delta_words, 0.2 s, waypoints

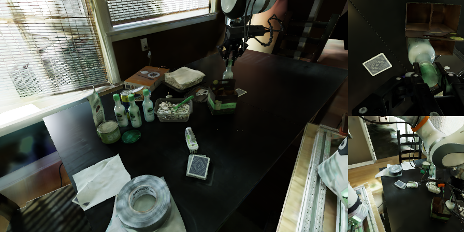R 246 296 805, 2 99 10, -99 3 -11, 26. Camera 531, -2 59 81, 100 4 0

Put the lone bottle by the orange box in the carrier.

R left 2 down 14 near 1 tipaway 1 tipleft 2 close 25
